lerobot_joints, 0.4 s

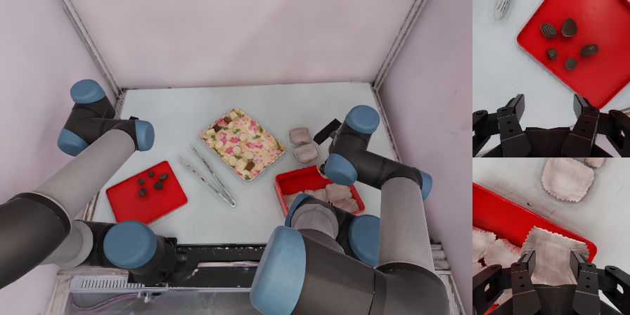R joints -208 -123 152 -123 -87 -68, 272 -281 112, 9 2 -100, 64 -76 5, 44. L joints -186 -105 136 -121 -90 104, 334 408 144, -1 1 -100, -94 34 1, 59. Camera -189 2 960, 51 3 -86, -1 -100 -4
{"right_j1.pos": -207.8, "right_j2.pos": -122.9, "right_j3.pos": 152.1, "right_j4.pos": -123.3, "right_j5.pos": -86.6, "right_j6.pos": -68.0, "right_grip.pos": 51, "left_j1.pos": -185.9, "left_j2.pos": -105.3, "left_j3.pos": 136.3, "left_j4.pos": -120.7, "left_j5.pos": -89.9, "left_j6.pos": 103.9, "left_grip.pos": 70}

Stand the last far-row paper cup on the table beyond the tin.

{"right_j1.pos": -204.8, "right_j2.pos": -100.7, "right_j3.pos": 141.0, "right_j4.pos": -134.5, "right_j5.pos": -86.8, "right_j6.pos": -65.0, "right_grip.pos": 51, "left_j1.pos": -185.9, "left_j2.pos": -105.3, "left_j3.pos": 136.3, "left_j4.pos": -120.7, "left_j5.pos": -89.9, "left_j6.pos": 103.9, "left_grip.pos": 70}
